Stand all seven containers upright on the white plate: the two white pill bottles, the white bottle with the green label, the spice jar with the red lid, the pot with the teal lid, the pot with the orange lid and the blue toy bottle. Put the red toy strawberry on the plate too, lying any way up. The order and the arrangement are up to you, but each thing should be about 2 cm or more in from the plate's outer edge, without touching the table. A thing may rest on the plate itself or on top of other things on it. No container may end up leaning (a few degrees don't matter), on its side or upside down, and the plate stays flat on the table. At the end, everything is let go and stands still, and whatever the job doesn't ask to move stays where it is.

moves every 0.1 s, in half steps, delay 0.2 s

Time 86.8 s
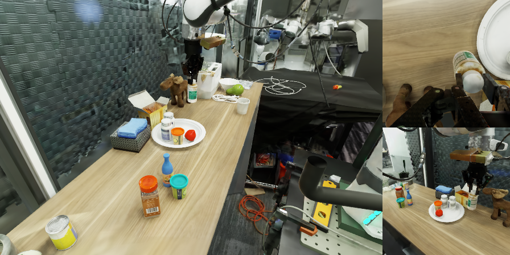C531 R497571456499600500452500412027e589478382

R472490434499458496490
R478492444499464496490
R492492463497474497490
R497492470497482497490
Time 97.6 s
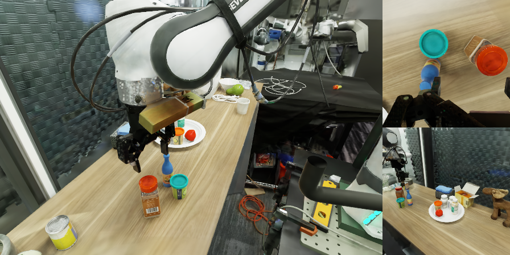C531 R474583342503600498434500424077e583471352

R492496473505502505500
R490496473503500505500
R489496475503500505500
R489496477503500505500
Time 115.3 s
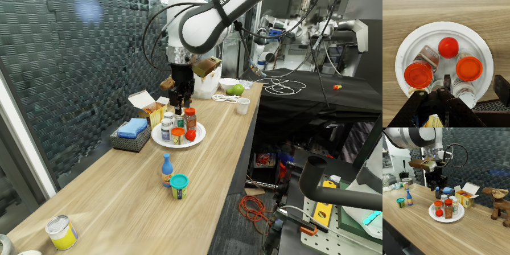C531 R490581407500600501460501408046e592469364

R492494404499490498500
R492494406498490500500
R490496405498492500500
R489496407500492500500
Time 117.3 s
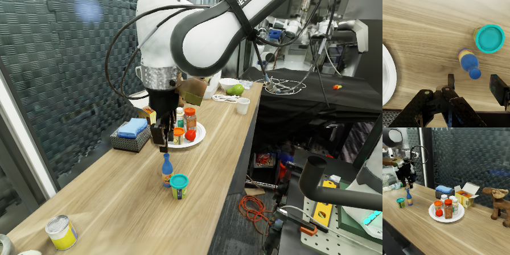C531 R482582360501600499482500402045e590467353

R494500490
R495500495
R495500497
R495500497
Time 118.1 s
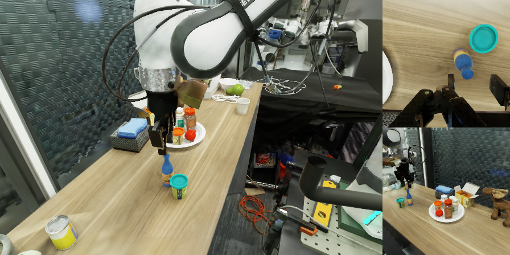C531 R482582358501600500480500402045e590468353

R495500503
R497500503
hold
hold
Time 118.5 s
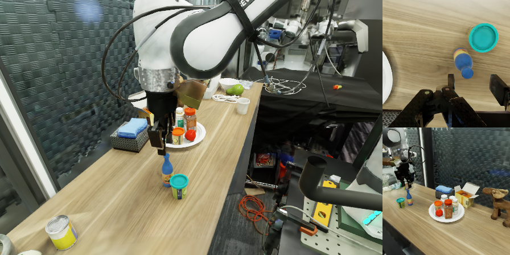C531 R481582358501600500480500402045e590468353

hold
hold
hold
R502512500
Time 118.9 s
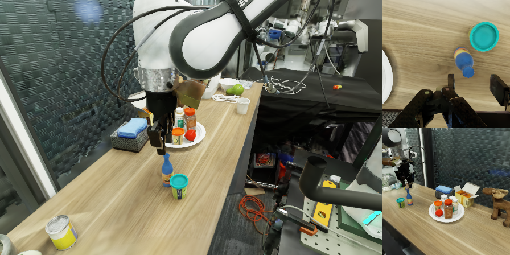C531 R481582359501600500480500402045e589468353

R502524500
R502532500
R502528500
R502526500
R504522501
R504520501
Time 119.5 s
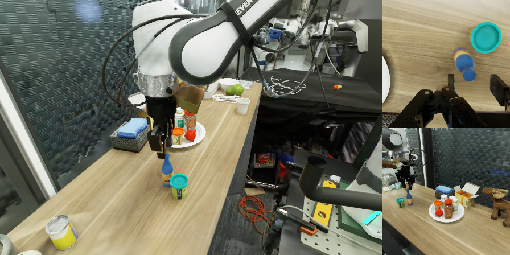C531 R481586359501600499480500402045e588469354

R506522501
R506522501
R508522502
R508516502
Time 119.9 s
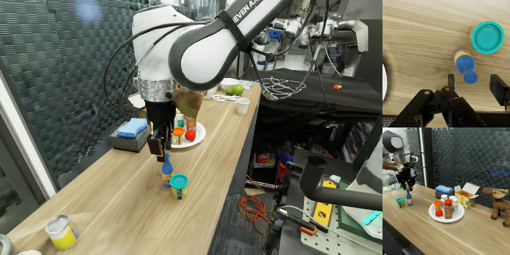C531 R480589358501600499481500402045e586470355

R507510504
R507506504
R507504504
R507504504
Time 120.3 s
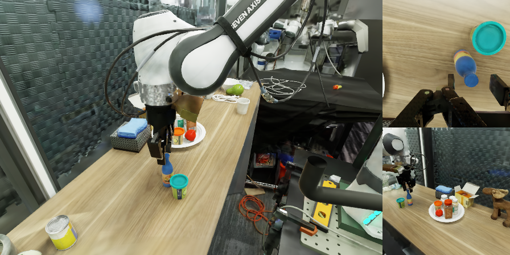C531 R480590358501600499480499402045e585470355

R508504502
R507502504
R507500504
R505498503502500500460
R504496501502500500460
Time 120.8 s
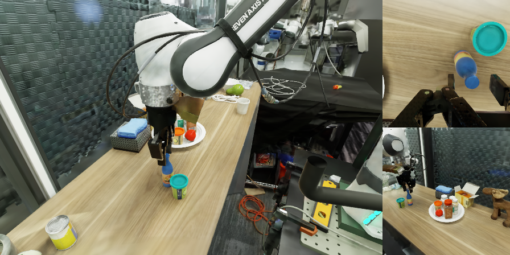C531 R481591359501600499480499402045e585470355

R504494499500498500460
R502494499500498500466
R502494499500498500475
R502496499500498500484
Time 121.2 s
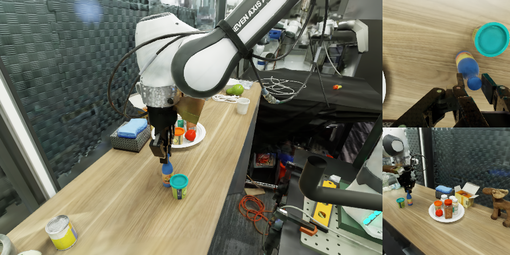C531 R481591359501600500480500402016e586470355

R502498499500498500484
R500500498500500500484
hold
hold
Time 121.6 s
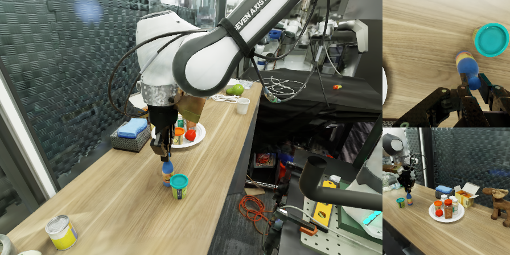C531 R481591359501600500480500402015e586470355

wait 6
R499484498
R499468498
R501442506
R501420513
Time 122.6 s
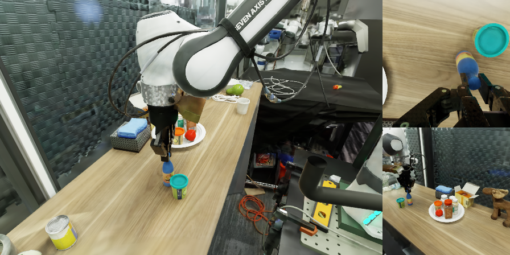C531 R481590359500600500480500402015e587469354

R508412529
R510410544
R513422559497498495490
R513434569497498495490
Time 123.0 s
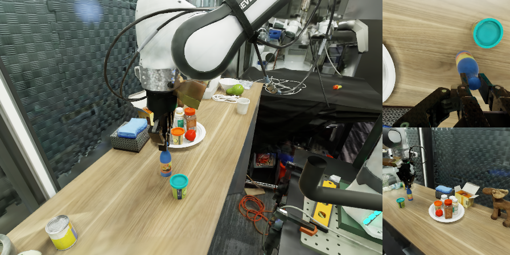C531 R480577363498600501480501402015e592467353

R513446577497498493490
R512456581496498493490
R511464583496498493490
R511468585495498495490
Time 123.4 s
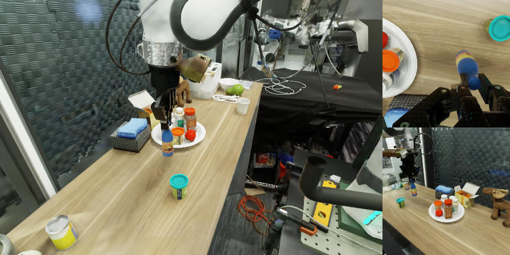C531 R482570373498600502480501402015e595466353

R511474585495498495490
R509478584495498495490
R508482586495500495490
R504486585495500495490
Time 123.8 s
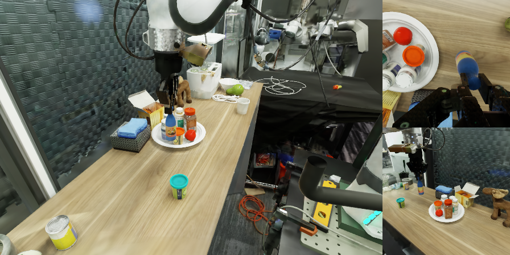C531 R483565388498600502480502402015e596466356

R502490587495498495490
R502492589493498494490
R499494590493498494490
R499494590493498494490
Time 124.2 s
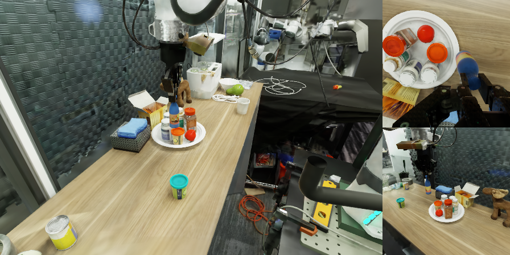C531 R485563399498600502480502402015e595466359

R498494586493498494490
R497496575493498494490
R497498563493498494490
R496500542495498495490
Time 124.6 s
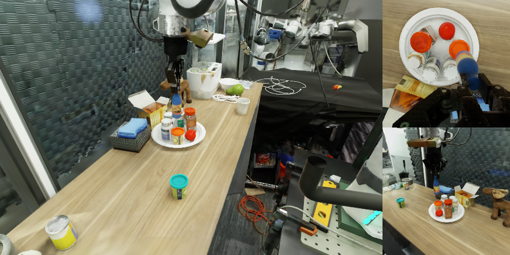C531 R486561412499600502480502402015e594468362

R496502534495498495490
R497502530495498495490
R499502531495498495490
R501502531495500495490
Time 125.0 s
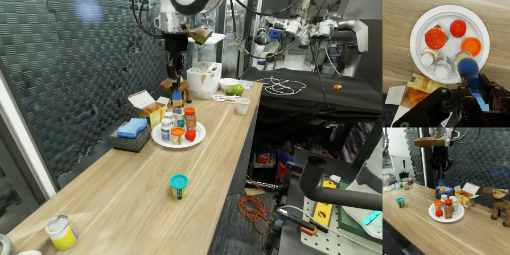C531 R485560418499600502480502402015e592469365

R501502531495500495490
R501504529495498495490
R499504529495498495490
R500504527495498495490
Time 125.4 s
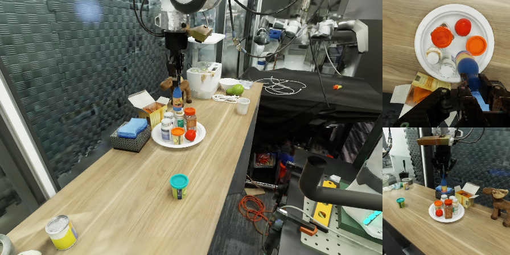C531 R486560421499600502480502402015e592470366

R501504521495498495490
R501506515495498495490
R502506511495500495490
R500506508495500495490
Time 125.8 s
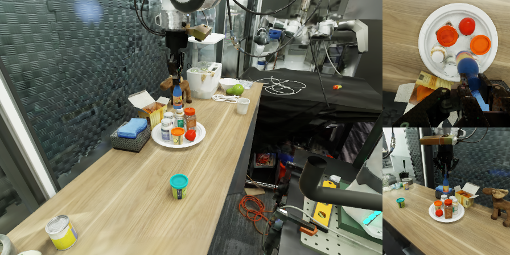C531 R485559423499600502480501402015e591470367

R500506508495500495490
R500506508495500495490
R500506508
R499504506
